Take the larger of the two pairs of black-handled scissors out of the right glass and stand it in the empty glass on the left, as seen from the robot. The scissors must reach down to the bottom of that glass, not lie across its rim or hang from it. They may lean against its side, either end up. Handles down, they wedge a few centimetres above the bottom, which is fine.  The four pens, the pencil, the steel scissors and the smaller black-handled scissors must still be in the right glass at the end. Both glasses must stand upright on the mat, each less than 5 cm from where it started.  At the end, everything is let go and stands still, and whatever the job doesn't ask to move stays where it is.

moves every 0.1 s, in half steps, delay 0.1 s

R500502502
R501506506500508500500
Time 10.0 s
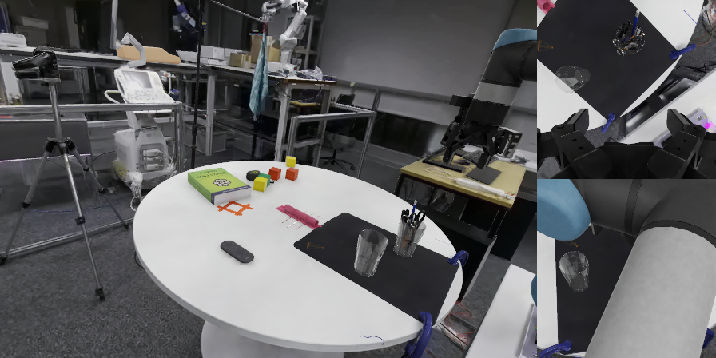C522 R629549416498600503600502502085

R499514514500516498500
R499524522499526496500
R497534530499532494500
R498542534499540494500
R498550536501546494500
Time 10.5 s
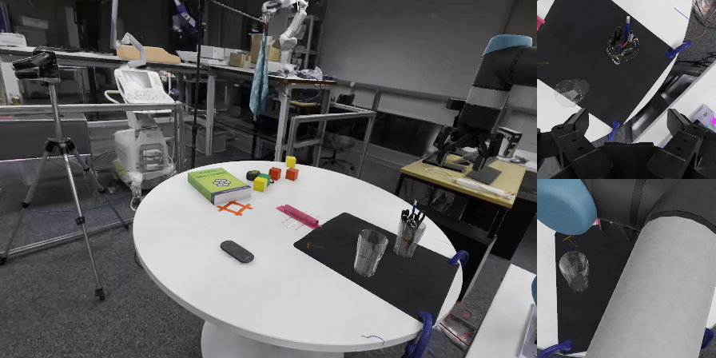C522 R629552421501600504599500485085

R497554538501550494500
R497558538502554492500
R497562538502556492500
R497566538504558493500
R496566536506558493500
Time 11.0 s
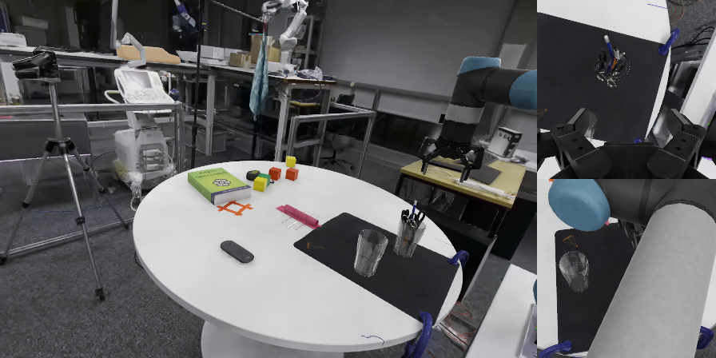C522 R628563430507600504585496447085

R496566534506558491500
R497564528506556491500
R498564526506552493500
R499558520507548496500
R500554518507542496500
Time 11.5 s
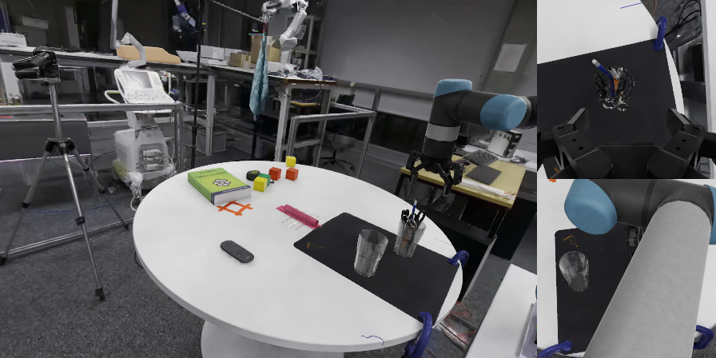C522 R627578439515599506551497414085

R501548513507538496500
R500542510505530495500
R501532504503524497500
R501522502500514498500
R502512499500506498500
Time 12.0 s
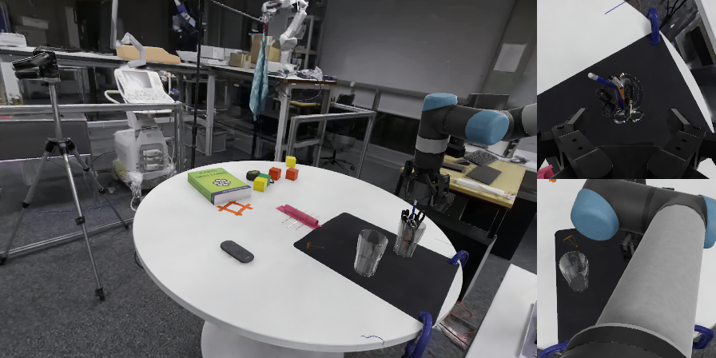C522 R627585442519598507531500405085

R501508496
R501506494
R501506494
R501506494
R501504496
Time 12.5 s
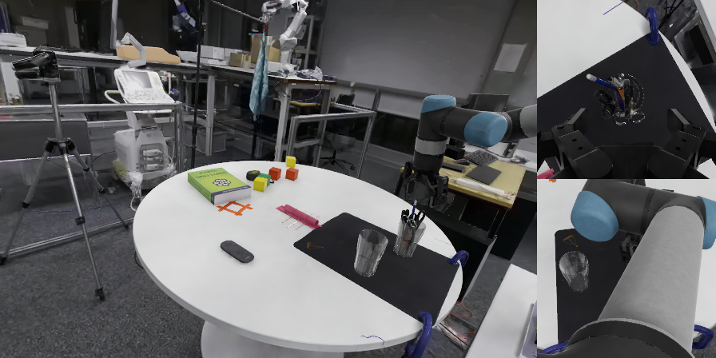C522 R627586442519598507530501405085

hold
hold
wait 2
R501510502500498500460
R501518504500496500460
R503526505500496500460
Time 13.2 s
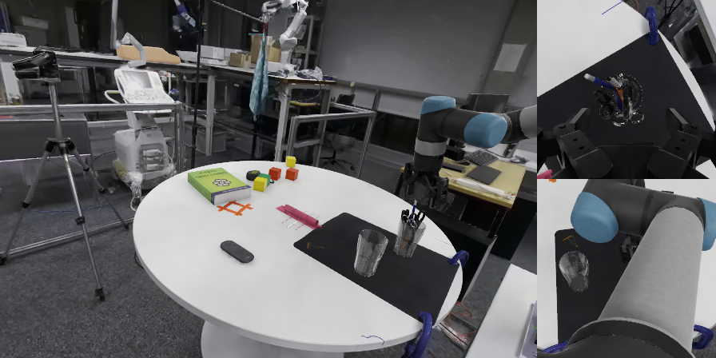C522 R627587441519598507531500405074

R503524505500498500460
R503520503500498500476
R503518503500500500486
R505516503
R505516503
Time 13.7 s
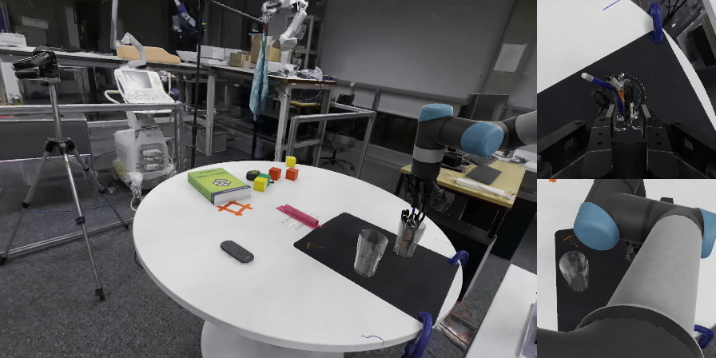C522 R627592442519598507532500405026

R505514503
R503514503
R503512503
R503512503
R504510501
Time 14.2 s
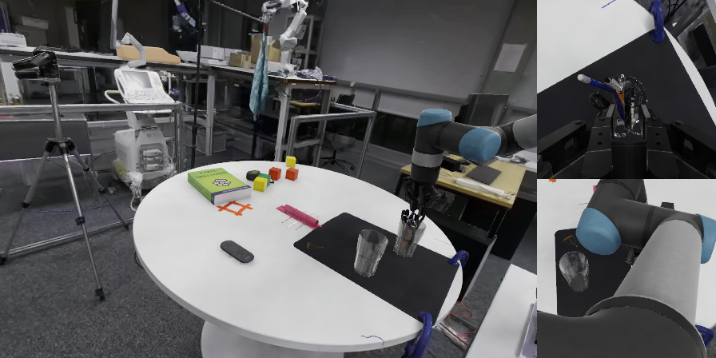C522 R628595442519598507532500405026

R503510503
R503508503
R503506503
R504506501
R504506501
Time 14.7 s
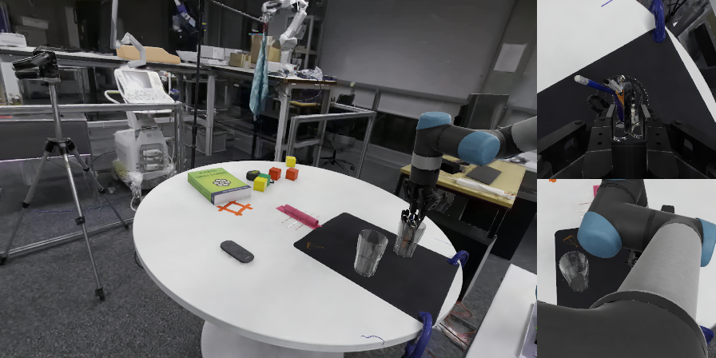C522 R628597442519598507532500405026

R503506503
R503504503
R503504503
R503506503
R501506502
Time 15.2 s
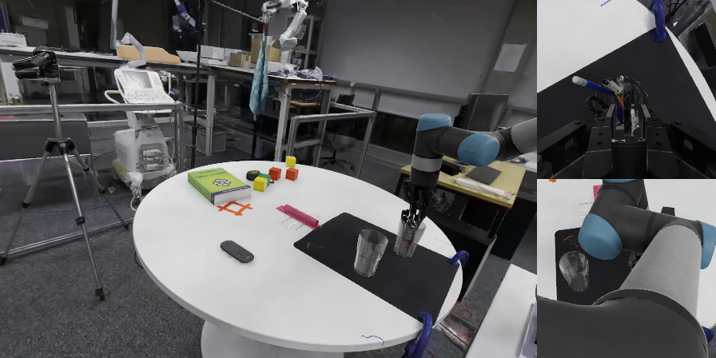C522 R629598442519598507532500405026

R501506502
R502502500
R502500500500500500474
R502496500500500500474
R501494502500500500477
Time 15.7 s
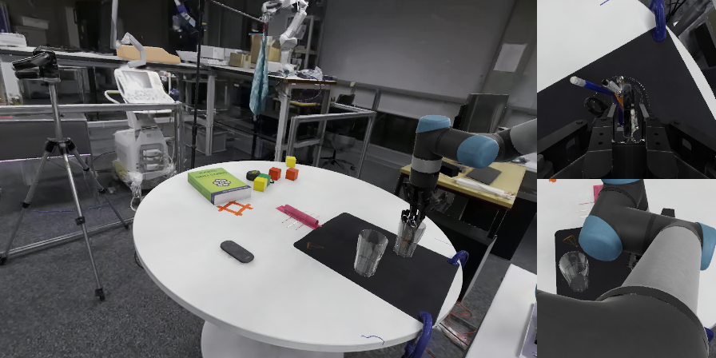C522 R629599442519598507532500405016

R500494502500500500492
R499496504500500500492
R499496504500500500492
R501496504
R500496502
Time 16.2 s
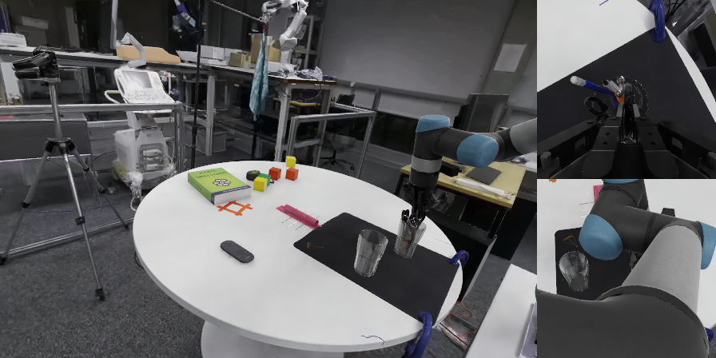C522 R629599442520598506532499405008

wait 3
R500492500
R498486500
R496474499
R494470499
R492466498
R492466498
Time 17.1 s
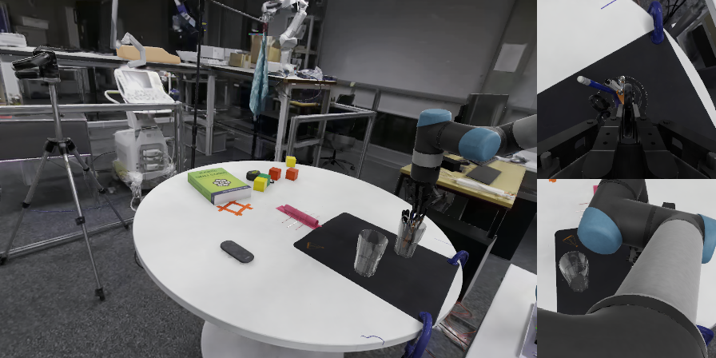C522 R628594442520598506532499405008

R492466498
R492466498
R492470498
R493468496
R493468496
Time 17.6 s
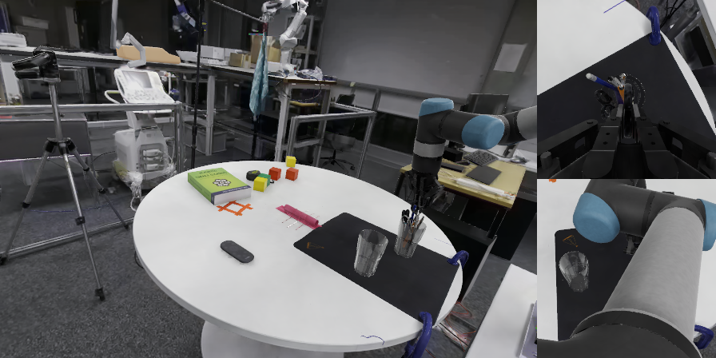C522 R627587442520598506532499405008

R491466496
R490466498
R492466498
R492466498
R493470496
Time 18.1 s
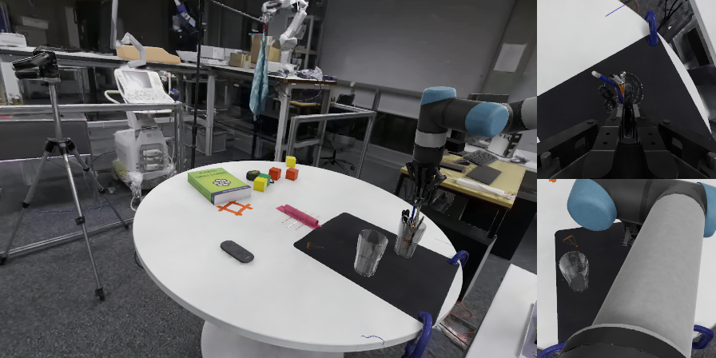C522 R626580442520598506532499405008

R493468496
R493468496
R492466498
R490466498
R492466498
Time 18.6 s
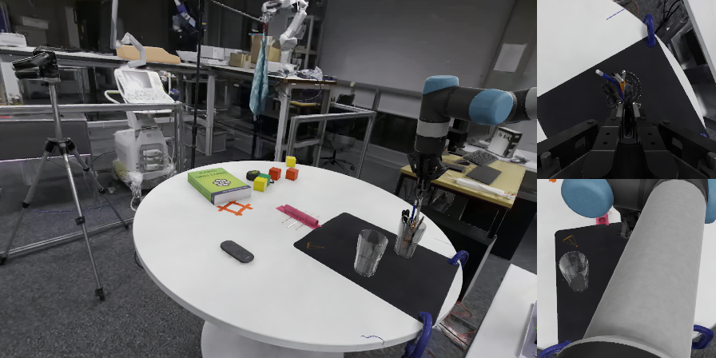C522 R624573441520598506532499405008

R491466496
R493470496
R493470496
R493468496
R491466496
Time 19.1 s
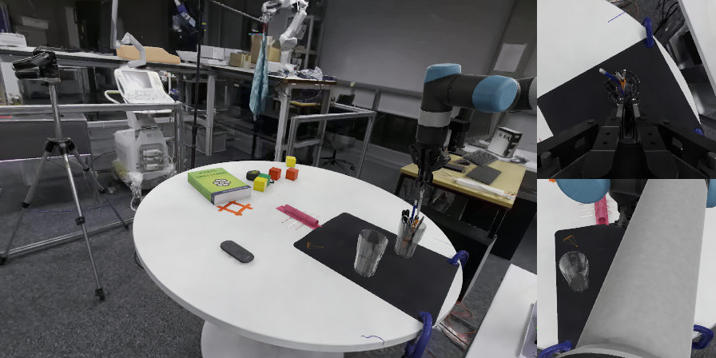C522 R623566441520598506532499405008

R491466496
R492466498
R492466498
R492468498
R495482497
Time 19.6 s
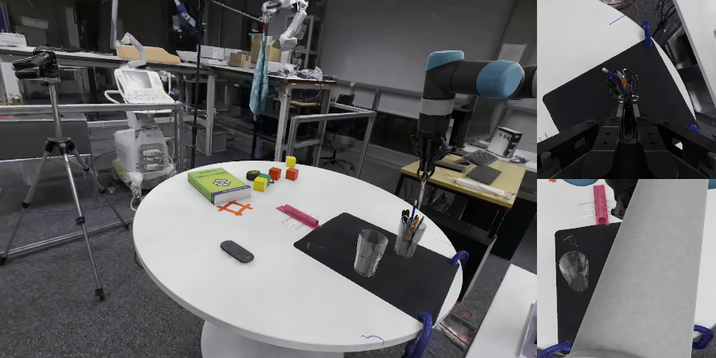C522 R622559440520598506532500405008

R497492497
hold
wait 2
R450508492492500508492
R344526471469500517492
R249544438449502523492
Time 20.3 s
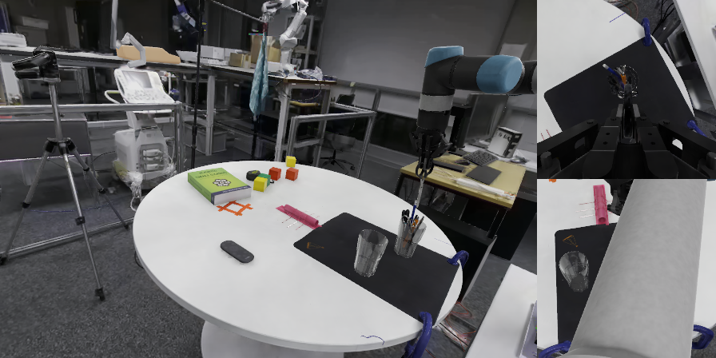C522 R616558439517599503532498405008

R262544429449504517492
R369528452471504508492
R464510485491502502492
hold
hold
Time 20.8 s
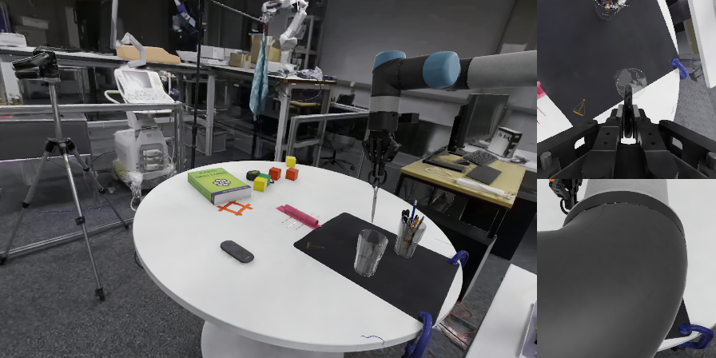C522 R583563430507598479531478408008

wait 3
R500524498
R500574492
R503636480
R508672465
R515664456
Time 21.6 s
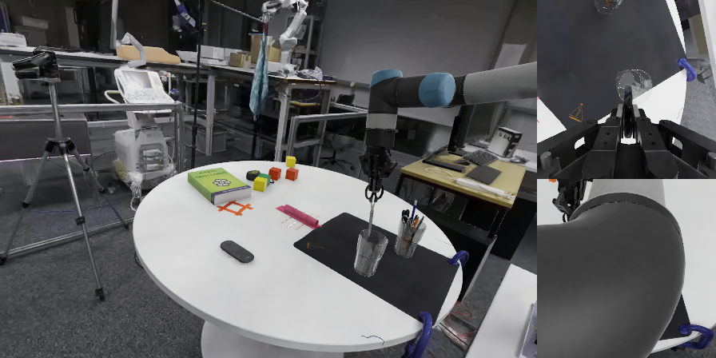C522 R583578428507598479531478408008

R513616462
R507556479
R502516492
hold
hold
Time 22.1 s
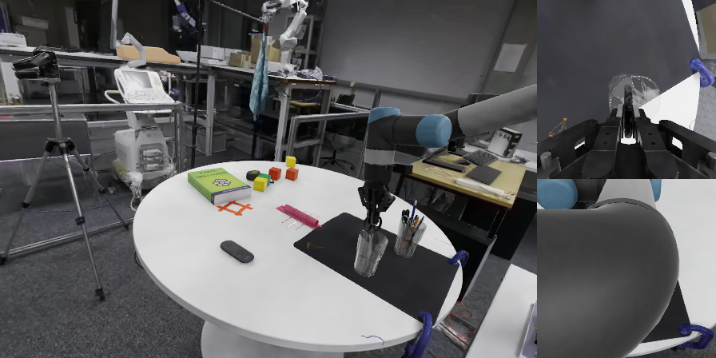C522 R585597423507598479531478408008

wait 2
R499504498498500500537
R499506498498500500537
R500506498500500500536
R500504500500500500523
R500496502500500500510
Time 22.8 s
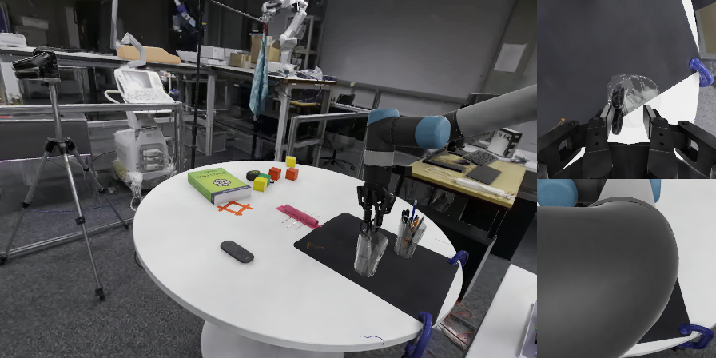C522 R585598422507597478531477408040

R497488503
R499476506
R498468508
R498462510
R495462511
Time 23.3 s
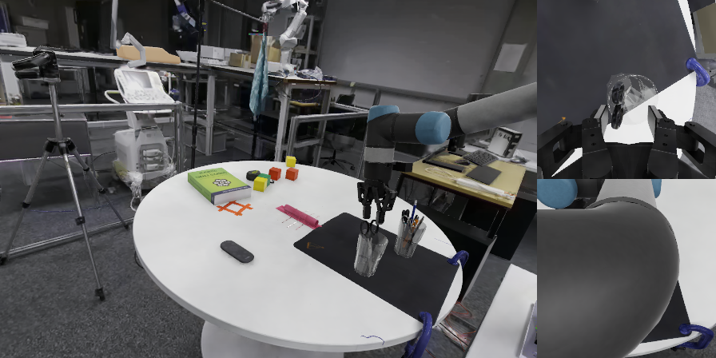C522 R585595422508597478531476408045

R498470510
R498468510
R498466510
R497460514
R497462512
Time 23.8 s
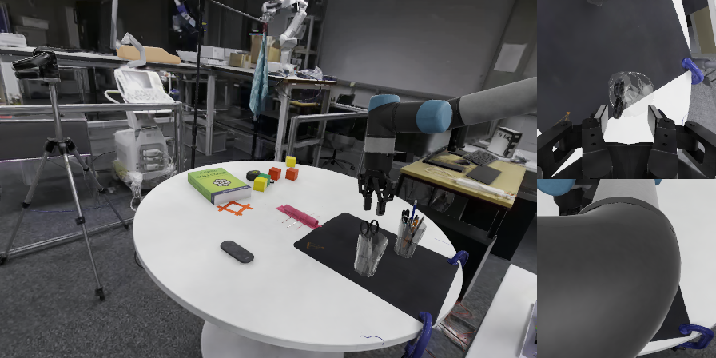C522 R584588424508597478531476408045

R500470510
R500480508
R501490506
R501492506
R501494504
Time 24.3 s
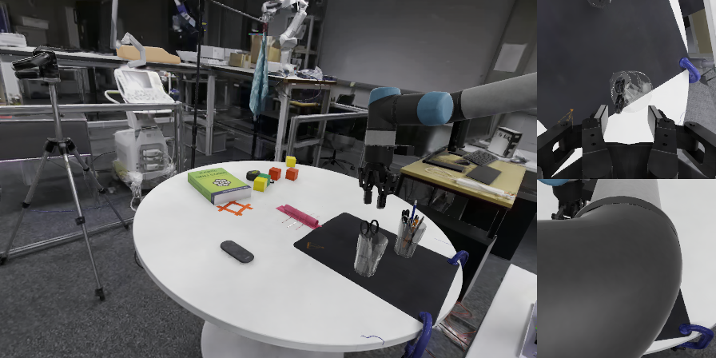C522 R584584425508597478531477408045

R501494504
R500496502
hold
hold
hold
hold
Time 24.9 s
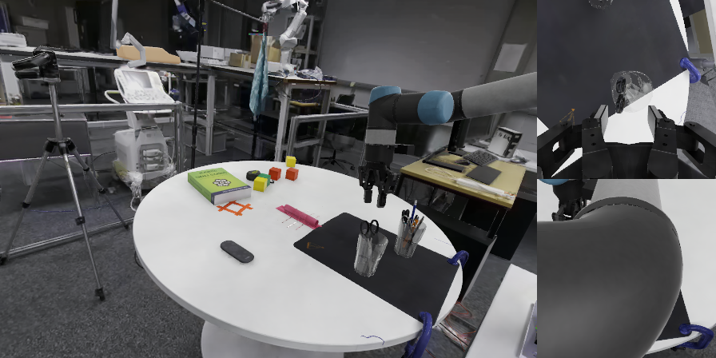C522 R584584425508597478531477408045

hold
hold
hold
hold
hold
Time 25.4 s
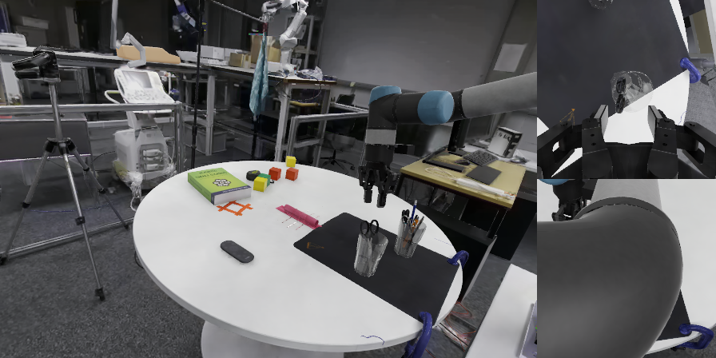C522 R584584425507597478531477408045

hold
hold
hold
hold
hold
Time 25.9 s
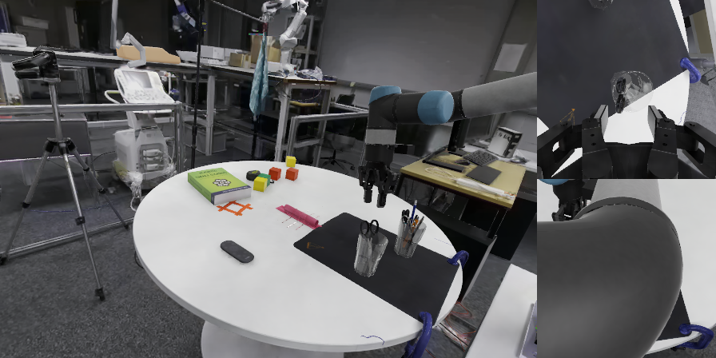C522 R584584425507597478531477408045

done
